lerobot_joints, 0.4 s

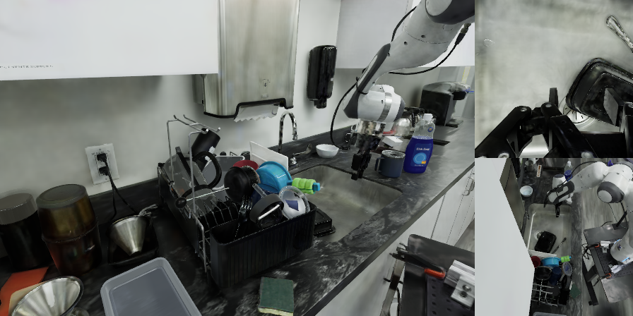R joints -41 33 -12 -112 23 136 -62, 378 -440 210, 6 19 -98, 15 97 20, 52. Camera 244 552 622, 55 -76 -35, -81 -58 -1
{"j1.pos": -41.2, "j2.pos": 33.2, "j3.pos": -11.5, "j4.pos": -112.2, "j5.pos": 23.0, "j6.pos": 136.4, "j7.pos": -61.7, "grip.pos": 59}

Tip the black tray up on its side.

{"j1.pos": -44.2, "j2.pos": 50.0, "j3.pos": -4.9, "j4.pos": -102.8, "j5.pos": 34.4, "j6.pos": 146.1, "j7.pos": -55.6, "grip.pos": 59}
